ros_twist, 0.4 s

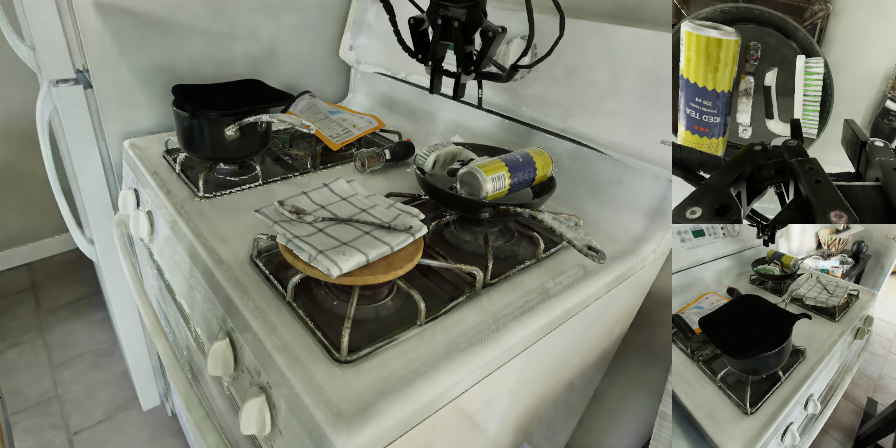R 747 19 188, 10 1 -99, -10 99 0, 36. Camera 228 -377 351, 54 65 -53, 79 -62 4

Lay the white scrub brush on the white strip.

twist: {linear: {x: 0.009, y: 0.001, z: -0.102}, angular: {x: 0.00, y: 0.00, z: 0.00}}
gripper: {position: 0.036}
